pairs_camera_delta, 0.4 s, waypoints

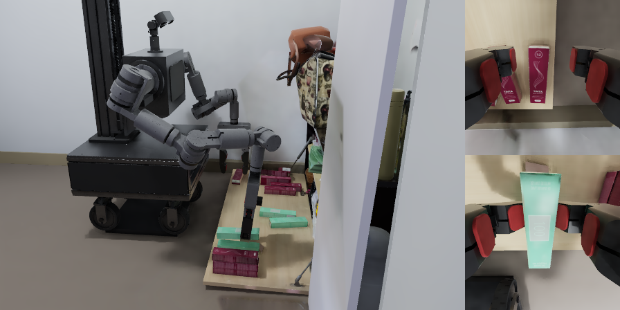R 54 337 1704, -12 93 35, -11 34 -93, 23. L 11 86 2324, 0 89 45, -98 -8 16, 106. Camera 973, 0 -94 -34

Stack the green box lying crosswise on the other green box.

R: position x=-1 y=-1 z=+1 rotation rx=+0.0 ry=+0.0 rz=+0.2 grip=-9 | L: position x=-1 y=-11 z=+46 rotation rx=+3.6 ry=+2.4 rz=+1.1 grip=-1
